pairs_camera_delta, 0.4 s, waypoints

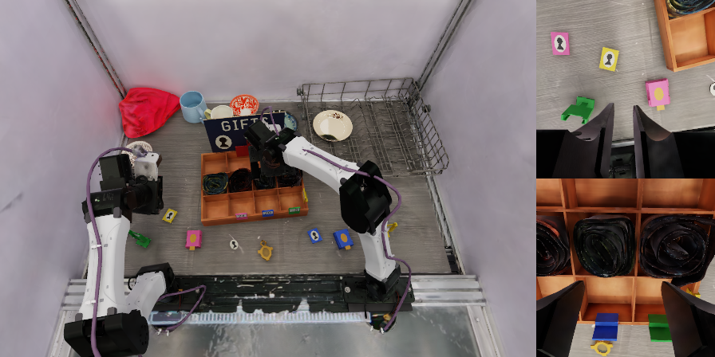R 14 -14 1004, -3 9 100, 99 -12 4, 77. L -310 68 872, 10 -8 99, 99 12 -9, 16. Camera 978, -2 -50 -87

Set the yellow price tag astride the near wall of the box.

R: position x=+55 y=+2 z=-45 rotation rx=+10.7 ry=-1.2 rz=+0.5 grip=-12 | L: position x=+0 y=-1 z=+0 rotation rx=-0.3 ry=-0.1 rz=+0.5 grip=+1
